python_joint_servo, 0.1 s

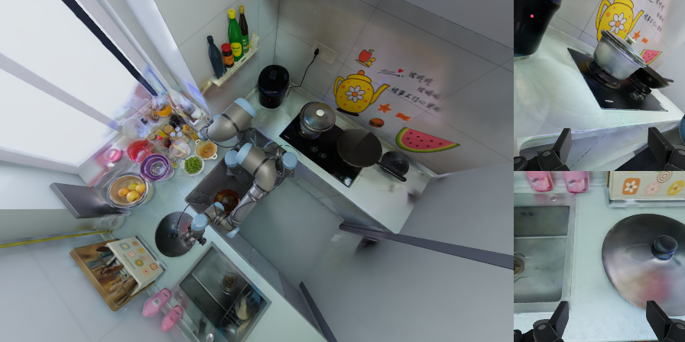R joints -309 -125 -82 -29 89 0, -555 416 185, -43 38 -82, 65 76 2, 87. L joints -38 -88 -141 -106 46 125, 314 93 137, 13 -95 -27, -77 -27 58, 87. Camera -342 -3 1220, 25 3 -97, 4 -100 -2
right.servo_j([-5.392, -2.177, -1.435, -0.508, 1.561, 0.009])
right.gripper.move(0.087)
left.servo_j([-0.670, -1.540, -2.467, -1.855, 0.809, 2.187])
left.gripper.move(0.087)

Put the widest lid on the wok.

right.servo_j([-5.475, -2.312, -1.246, -0.554, 1.571, 0.002])
